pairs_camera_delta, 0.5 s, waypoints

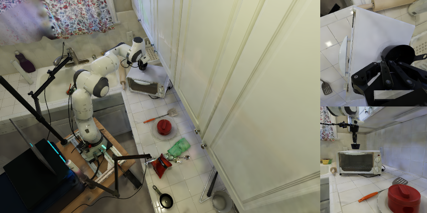R -159 -340 1533, -2 38 92, 6 -92 38, 4. Camera 1290, 0 -59 -81

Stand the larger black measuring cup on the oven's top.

position x=+3 y=+8 z=+9 rotation rx=-0.2 ry=+0.6 rz=-2.1 grip=-4
